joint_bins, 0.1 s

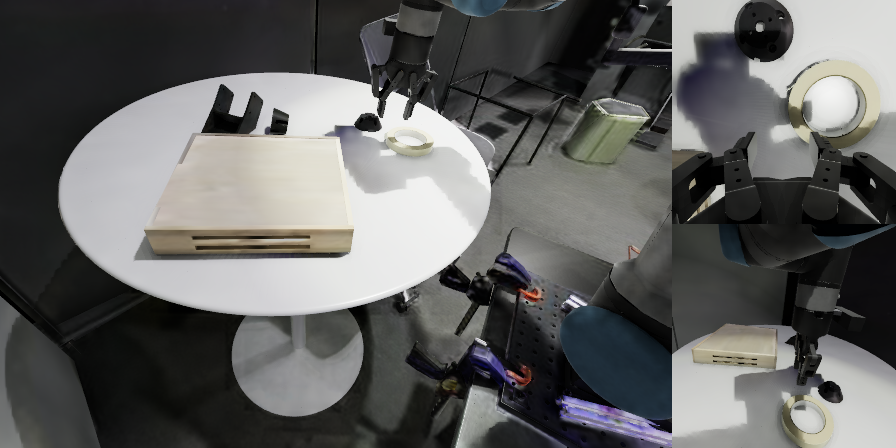R joints -219 -77 100 -113 -87 17, 528 -236 92, 5 3 -100, -83 -56 -6, 48. Camera 322 431 388, 32 -65 -69, -87 -49 7

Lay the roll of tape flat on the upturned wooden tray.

128 128 128 128 128 128 138
